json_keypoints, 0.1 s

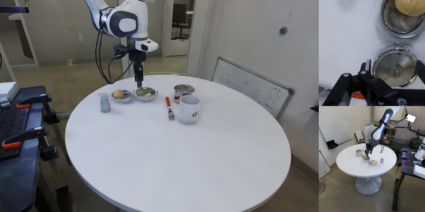R 579 140 92, 0 -1 -100, 18 98 -1, 72. Camera 328 -597 455, 38 76 -53, 91 -42 4
{"arm": {"points": [579.3, 140.6, 212.2, 570.3, 94.4, 92.6, 587.2, 184.9, 91.8]}}

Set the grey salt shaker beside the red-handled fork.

{"arm": {"points": [522.7, 131.0, 232.1, 515.6, 85.6, 112.1, 527.9, 176.4, 112.0]}}
